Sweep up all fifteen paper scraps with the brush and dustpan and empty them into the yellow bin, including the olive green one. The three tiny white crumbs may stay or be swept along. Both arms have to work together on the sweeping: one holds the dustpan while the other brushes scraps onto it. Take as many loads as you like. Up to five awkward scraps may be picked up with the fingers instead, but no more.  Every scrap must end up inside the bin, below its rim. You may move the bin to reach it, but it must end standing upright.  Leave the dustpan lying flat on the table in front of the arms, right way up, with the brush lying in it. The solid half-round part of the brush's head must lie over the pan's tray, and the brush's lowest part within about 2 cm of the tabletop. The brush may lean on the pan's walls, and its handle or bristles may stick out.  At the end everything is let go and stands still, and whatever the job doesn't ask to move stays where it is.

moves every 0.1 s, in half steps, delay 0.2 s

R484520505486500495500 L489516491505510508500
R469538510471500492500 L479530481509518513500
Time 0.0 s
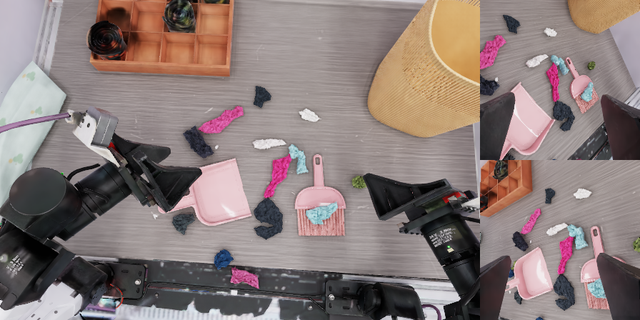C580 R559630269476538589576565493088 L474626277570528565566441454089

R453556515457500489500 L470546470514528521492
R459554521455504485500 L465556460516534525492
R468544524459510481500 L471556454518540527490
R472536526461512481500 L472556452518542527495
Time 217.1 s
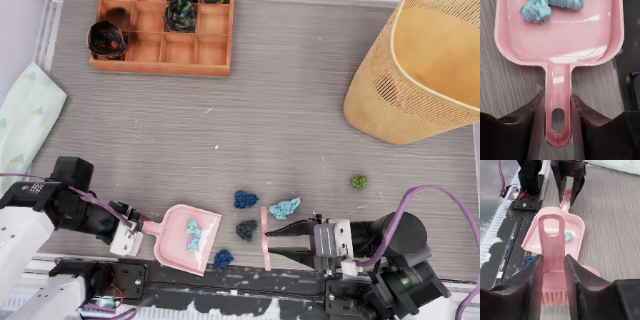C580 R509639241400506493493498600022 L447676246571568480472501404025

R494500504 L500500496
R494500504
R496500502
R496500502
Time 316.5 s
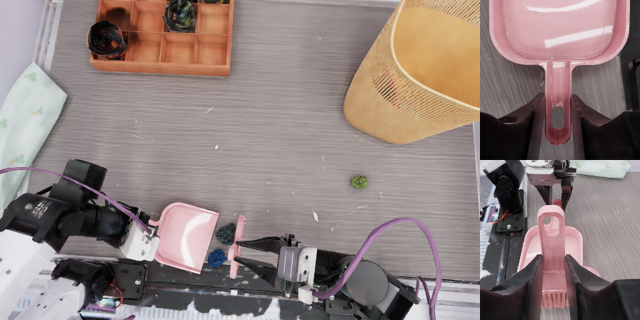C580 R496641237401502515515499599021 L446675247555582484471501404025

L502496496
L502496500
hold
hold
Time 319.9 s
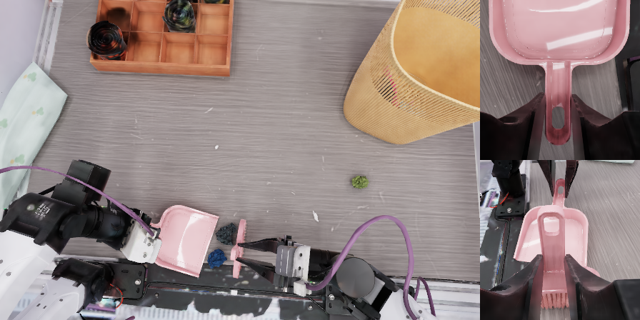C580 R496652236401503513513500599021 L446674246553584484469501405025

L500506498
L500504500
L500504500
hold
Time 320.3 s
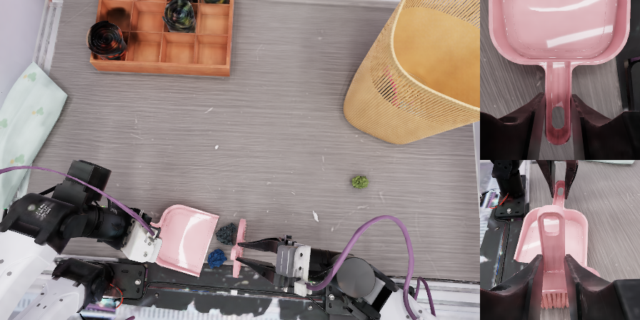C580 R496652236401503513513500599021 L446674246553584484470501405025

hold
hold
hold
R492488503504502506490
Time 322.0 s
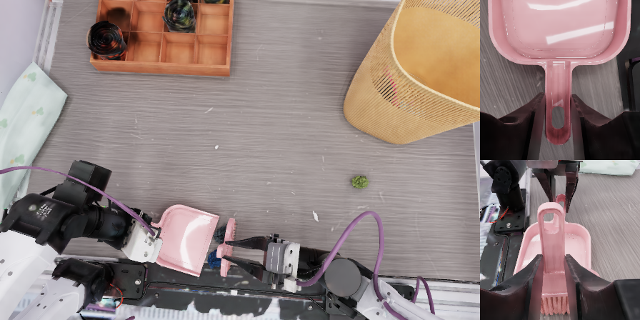C580 R490652238401495515515504599022 L446675246553584484470501405025

R466484529492512503490
R464484529500518502490
R460484523508524501490
R457482517514528501490
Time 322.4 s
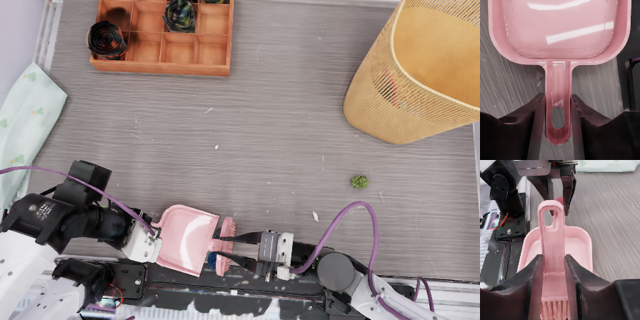C580 R487651239401496517516509598022 L446675246552584484470501405025

R453482511516528501490
R450480508518528501490
R450482506514522501490
R450480504512516503490
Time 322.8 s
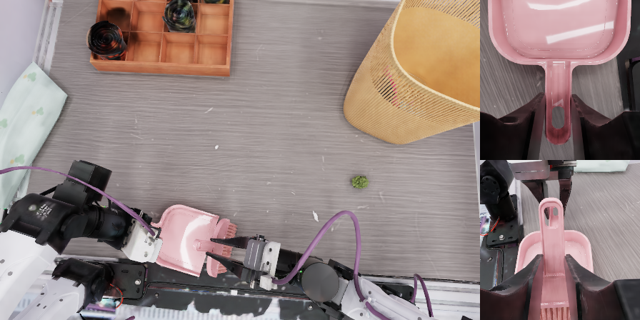C580 R481652238403498525525504597022 L446675246552584484470501405025

R458486505506510500490
R464494503502504496490
R474488502499500488490
R482486499496498478490
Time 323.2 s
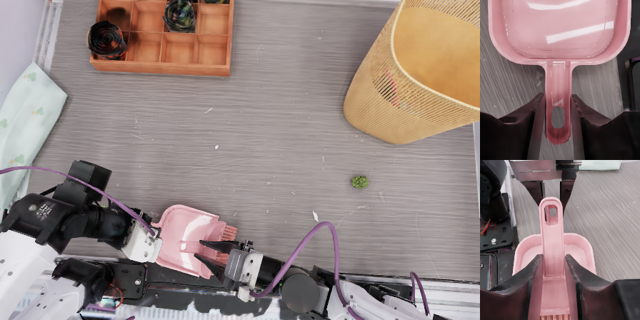C580 R477654238404500529529501596022 L446675246552584484470501405025

R486452499499498486490
R490422499502498498490
R492410499504500504490
R492412499504498506490
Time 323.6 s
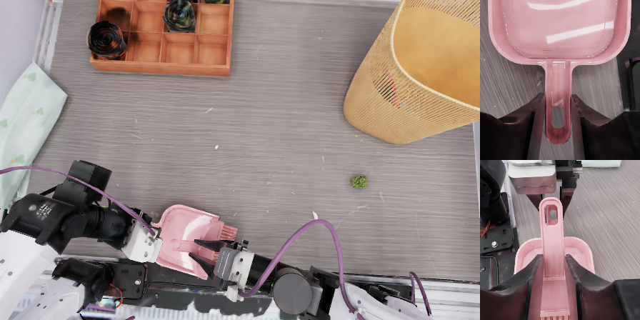C580 R475647238404503529529500596022 L446675246552584484470501405025

R522438504502500500490
R551462510
R567486513499502492490
R579506516499504490490
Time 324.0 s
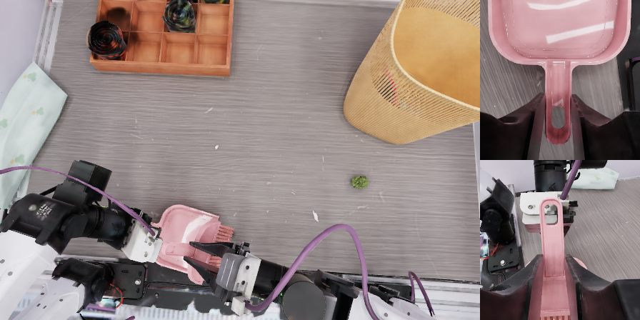C580 R477635238404498529529500596022 L446675246552584484470501405025

R583532510495502482490
R575544509495500480490
R577538510495500480490
R571538505495496482490
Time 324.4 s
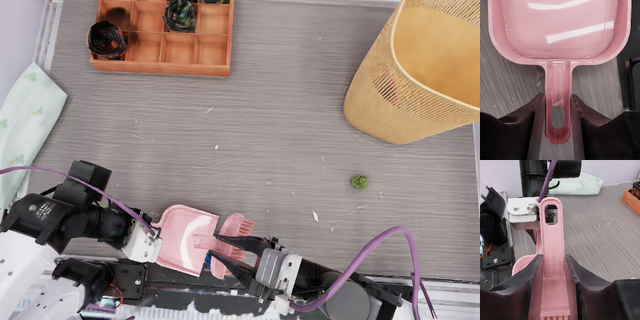C580 R491630243406496534534499594022 L446675246552584484470501405025

R568540503493496480490
R550540496493494482490
R538540493493492482490
R531540492493492484490
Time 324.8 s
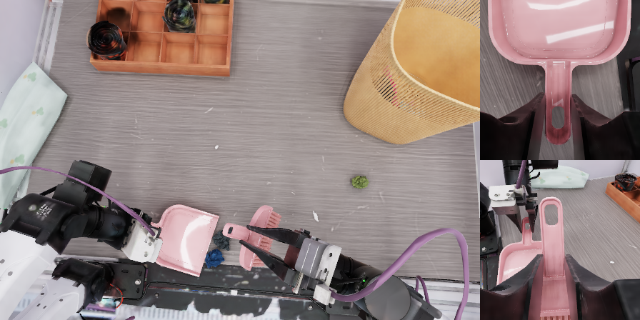C580 R502629246407497537537498593022 L446675246552584484470501405025

R530542496493494484490
R528534496493496486490
R522530494495494488490
R518528495495494488490
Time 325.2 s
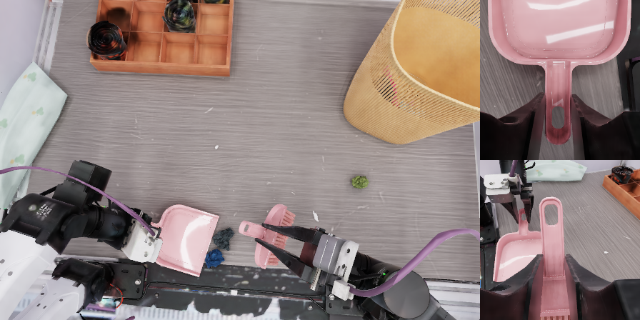C580 R507631246407500536536498593022 L446675246552584484470501405025

R516526497495496490490
R516522495495496490490
R516520495495496492490
R512520495495498492490
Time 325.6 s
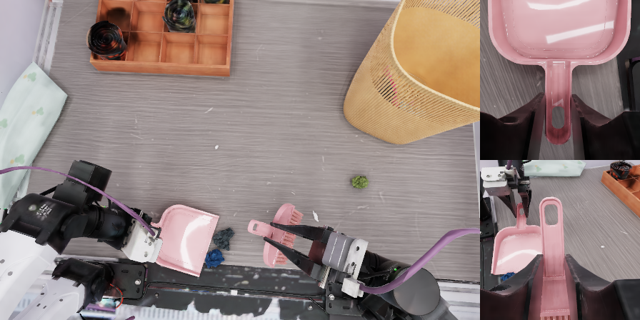C580 R510632247406502535535498594022 L446675246552584484470501405025

R506518496495498492490
R502518494495496492490
R500518496498498494490
R500514496498498494490
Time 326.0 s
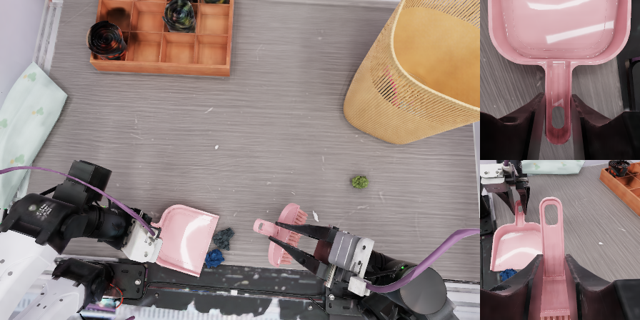C580 R512632247407503536536499593022 L446675246552584484470501405025

R500514498498498494490
R500514500
R500510500
R500506500
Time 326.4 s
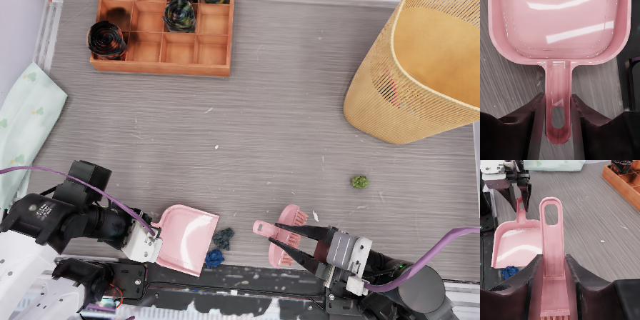C580 R512633246406504535535499594022 L446675246552584484470501405025

hold
hold
hold
hold
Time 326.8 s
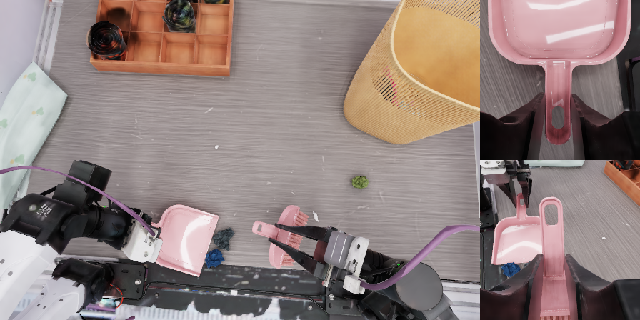C580 R512635246406506534534499594022 L446675246552584484470501405025

R498496500
R500496500
R500496500
R500496502
R500496500
R500496500
R500496502
R500496502
R500496500
R500496500
R500496500
R500496502
R515508515492512495490 L488494503
R530520530483524487490 L476490506500498502490
R541532541474532480490 L471468516500498500490
R549536547470538476490 L472446530500496500490
R549540545468538474490 L477430544500494496490
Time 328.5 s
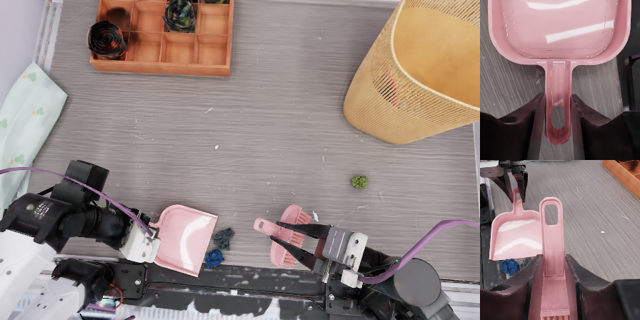C580 R514637249409512540540502591022 L444674247553584485471501404025

R549548543464538473490 L480426550498494494490
R540542531470530478490 L484446533496494494490
R538536529472528480490 L485462539493494492490
R538532527474528480490 L483474547493494488490
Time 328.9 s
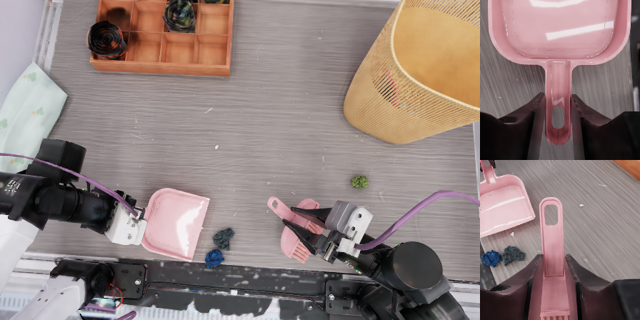C580 R521642256419528552556508582022 L441664257554583488475502403025

R536526527477526482490 L482478557493492488490
R538526529477528482490 L481482572497490484490
R540528529475530482490 L483484573499492484490
R538526527477528484490 L485482571501492482490
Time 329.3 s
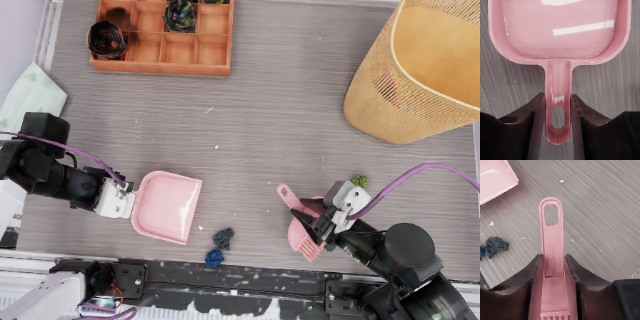C580 R525647260429541558567511574022 L437663266556582487479499402025

R538524529477528484490 L483484575499490482490
R540526529477530484490 L483486575499490482490
R538522525477528484490 L485484571499490482490
R538522527477530484490 L483484573499490482490
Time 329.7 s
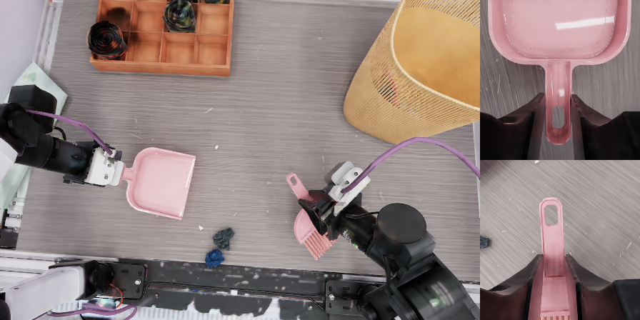C580 R530651264441554560576512564022 L433662278560579489483500401025

R540522527477530484490 L483484573497488480490
R538522525479528483490 L485482569497488482490
R544524529475532482490 L493484543497490484490
R548528533472536478490 L503484512497494486490
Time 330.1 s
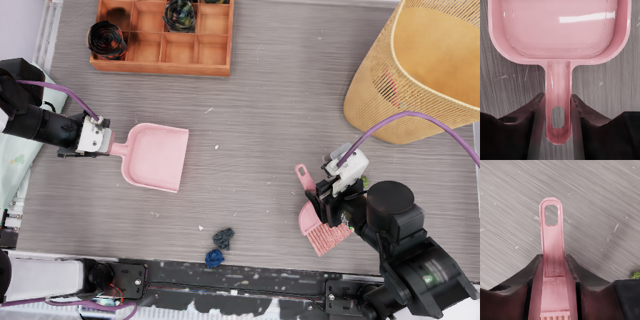C580 R535656269454565560585511552022 L428662292564576492487501401025

R555534536468540476490 L508482493497496488490
R559538536468542474490 L507482491497496490490
R558550532468542474490 L506484496497496492490
R558560530470542474490 L506484496497496492490
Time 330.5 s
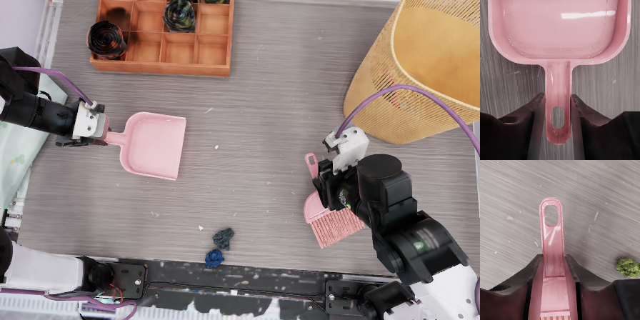C580 R541661275471578556593508537022 L428662294566575492488500401025

R543574517479532481490 L504486498499496492490
R530574504485522487490 L504490498500496494490
R518562499496512494490 L502494500
R514548495498508496490 L502496500
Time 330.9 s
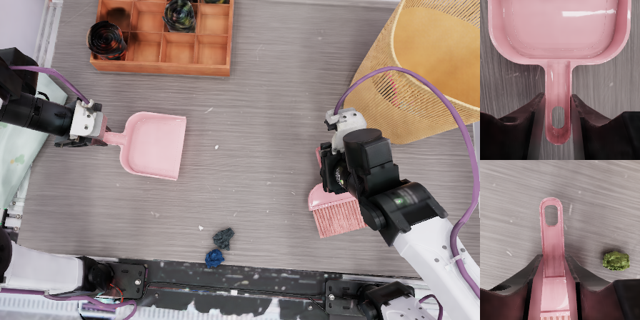C580 R547671280487586549598502522022 L428661293568573493490500401025

R512548493498506496490
R510542495498506496490
R510544493498506498490
R509544489496506496490
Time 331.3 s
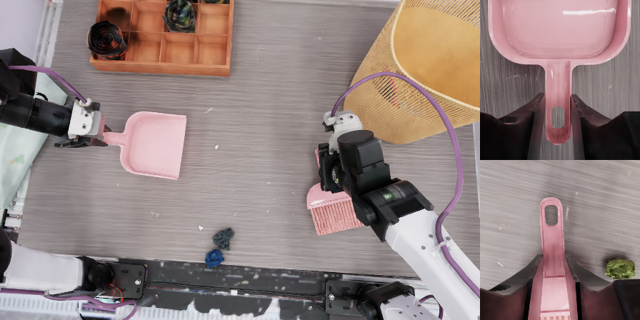C580 R547677281488586550598501521022 L429661293569572493490499400025

R509538487496506498490
R509530489496506498490
R511530487496504498490
R511532487496504496490
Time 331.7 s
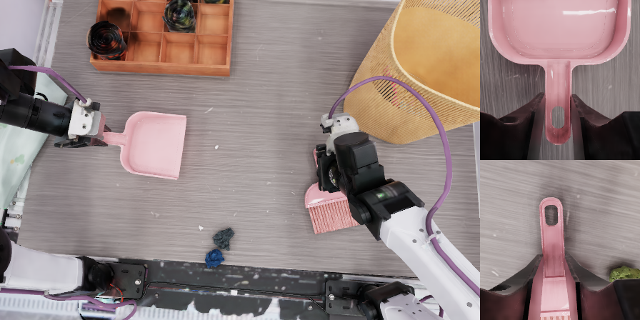C580 R547681281489586550598501520022 L429661293569572493490499400025

R511536485494504496490
R511532483494504496490
R511526483494504496490
R511520483496504496490
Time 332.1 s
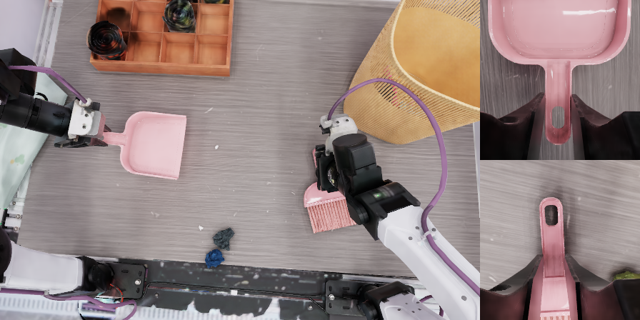C580 R547683281489586550598501520022 L429661293569572493490499400025

R511518483494504496490
R511518483494504496490
R511518481494504496490
R511516483494504496490
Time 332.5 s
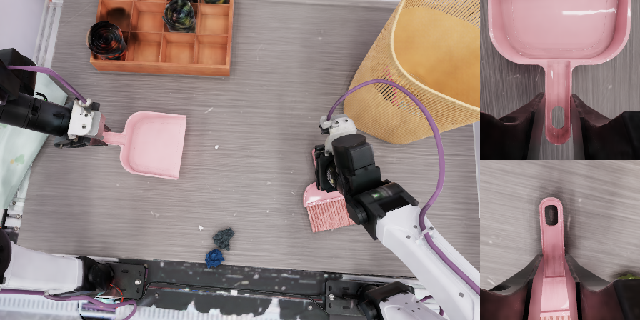C580 R547683281489585551598501520022 L429660293569572493490500400025

R507512487494502496490
R504504496
R502502496
hold
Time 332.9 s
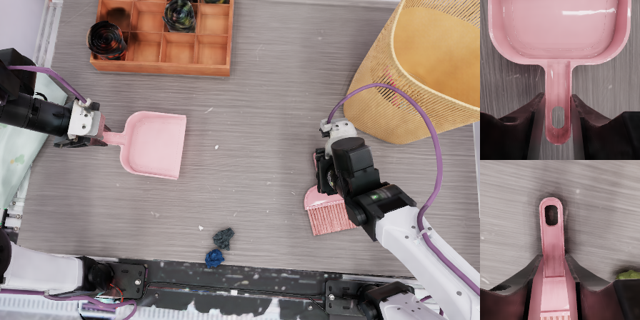C580 R548686280491587549598500519022 L429660293569572493490500400025

hold
hold
hold
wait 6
R498496502
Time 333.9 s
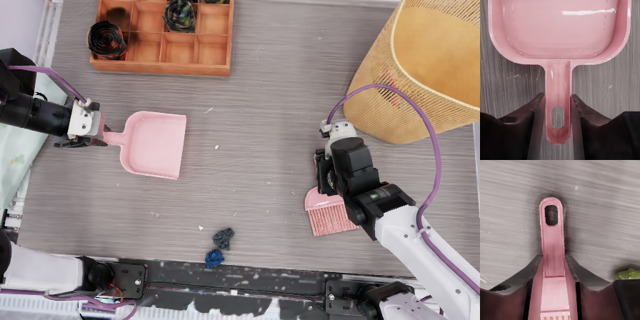C580 R549686279491587548598500518022 L429660293569572493490500400025

R498496504
R498496504
R498496504
R498496504
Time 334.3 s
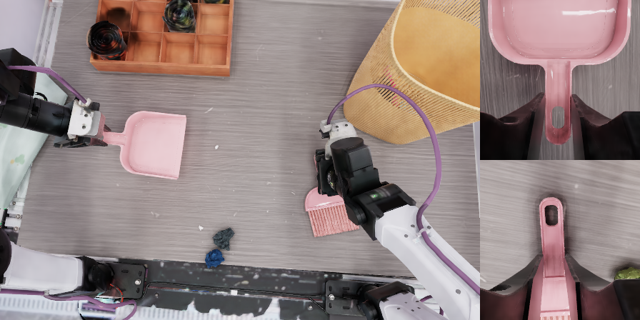C580 R549686279491588547598500518022 L429660293569572493490500400025

R498496504
R498496504502500502528
R498496504502500502528
R498496504504500502526
R496496506
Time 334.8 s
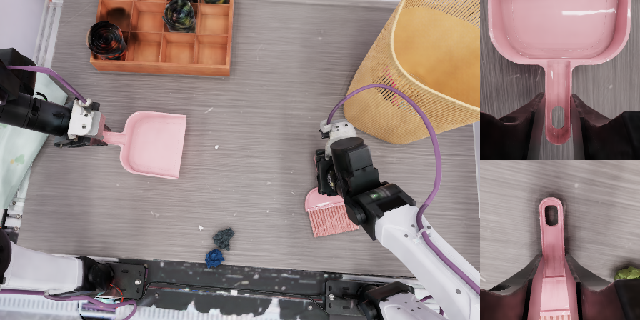C580 R549686278492588547598500518046 L429660293569572493490500400025

R496496506
R496498506
R496498506
R498500504
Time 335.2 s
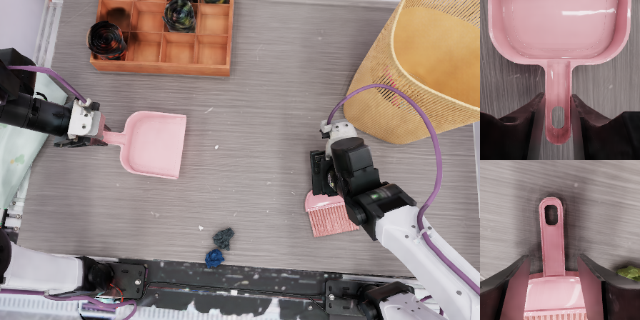C580 R549686279491588547598500518048 L429660293569572493490500400025

hold
R500468494
R501436486
R492414474496492496500
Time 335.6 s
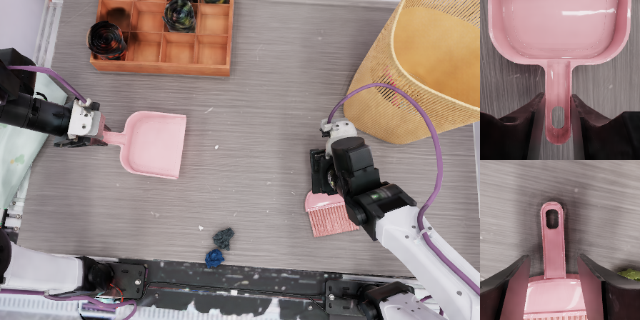C580 R548685280491587549598500518048 L429660293569572493490500400025

R483406465494484494500
R468444448487468487500
R459482429480456479500
R454510423478448476500
